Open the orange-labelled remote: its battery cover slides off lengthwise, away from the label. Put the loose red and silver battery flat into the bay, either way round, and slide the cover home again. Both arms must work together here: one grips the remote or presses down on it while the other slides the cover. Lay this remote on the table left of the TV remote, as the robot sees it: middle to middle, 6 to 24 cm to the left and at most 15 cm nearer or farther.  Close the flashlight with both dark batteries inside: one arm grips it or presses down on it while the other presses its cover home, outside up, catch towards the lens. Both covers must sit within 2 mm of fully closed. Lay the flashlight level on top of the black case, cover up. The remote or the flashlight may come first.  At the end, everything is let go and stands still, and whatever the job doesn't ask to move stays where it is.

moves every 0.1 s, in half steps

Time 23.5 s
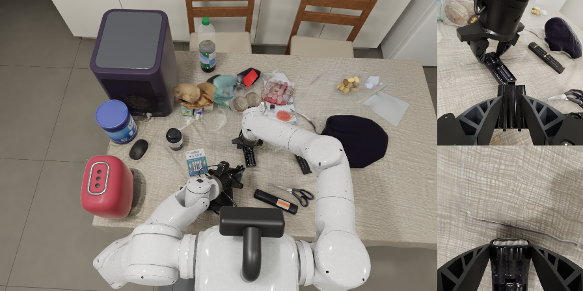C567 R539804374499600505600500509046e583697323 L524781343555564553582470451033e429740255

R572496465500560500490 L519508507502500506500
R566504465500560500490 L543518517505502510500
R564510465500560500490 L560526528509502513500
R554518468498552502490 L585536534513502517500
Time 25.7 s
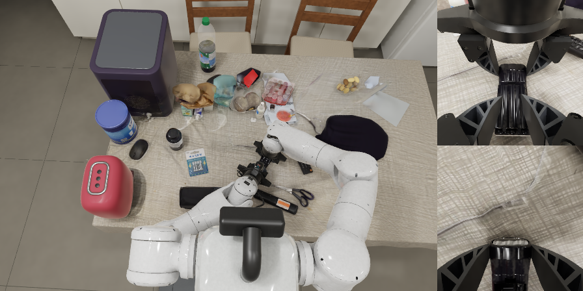C567 R557810365502600504585501447046e604704314 L549803355538567563585500448033e457750271

L502512498
L500510498
L500506498
L500504498500500500514
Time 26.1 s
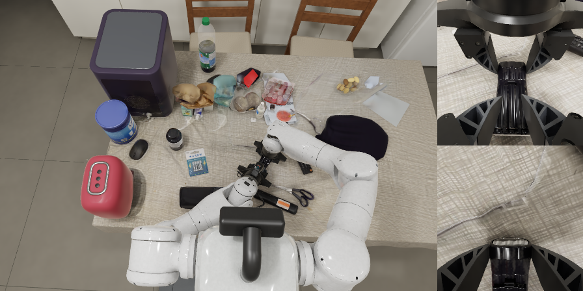C567 R557810365502600504585501447046e604704314 L550805355538567563585500448035e457750271

L500504498500500500512
L500504498500500500506
hold
L502502496
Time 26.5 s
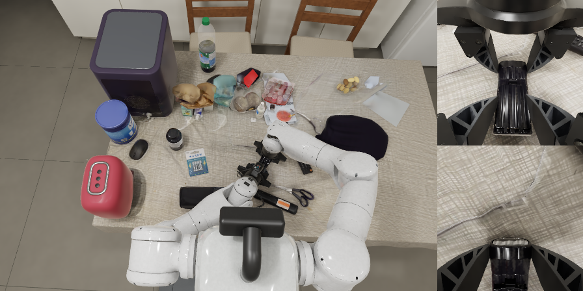C567 R557810365502600504585501447046e604704314 L549805355538567564586500448044e457750271

hold
L500488498
L500474500
L498480502500500500472
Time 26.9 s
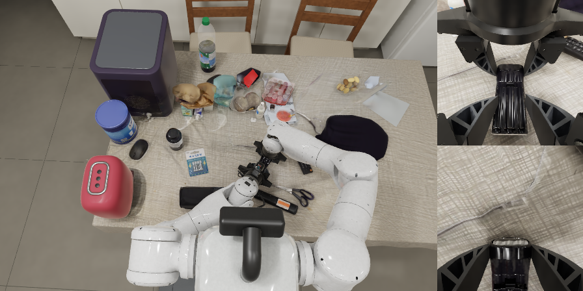C567 R558810365502600505585501447046e604704314 L550802354539567563585500448038e457750271

L496494502500500502472
L496502502500500502484
L496500502
hold
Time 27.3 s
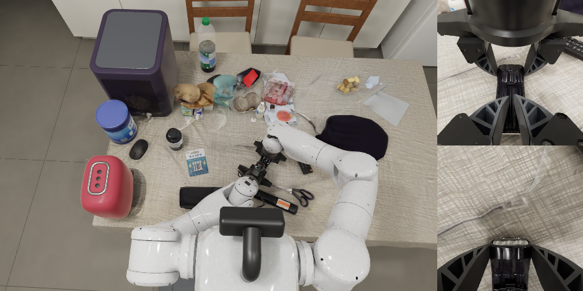C567 R558810365502600505585501447046e604704314 L550802354538568563585500448016e457750271

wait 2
L500504504
L502510506498500502500
L502514504496500502500
L506512504496500500500
